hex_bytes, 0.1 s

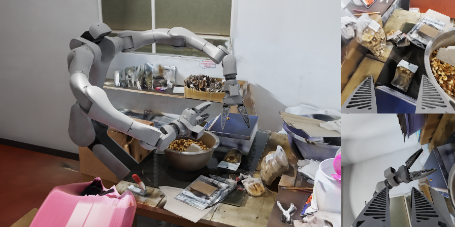R 174 565 1598, 66 -13 74, -11 96 26, 59. L 327 688 1684, 8 89 -45, -100 9 0, 119. Camera 871, 0 34 94, 100 0 0

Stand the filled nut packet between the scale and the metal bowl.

8008008008008008007F67EE7F886A83074D7EA00C
